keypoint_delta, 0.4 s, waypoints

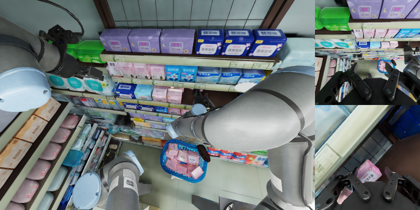R 250 696 568, 37 0 93, 64 73 -25, 87. L -295 337 370, 10 88 46, 98 0 -21, 88. Camera 764, -8 83 55, 100 10 0

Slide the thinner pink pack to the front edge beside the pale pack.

R521500560499496501504503499
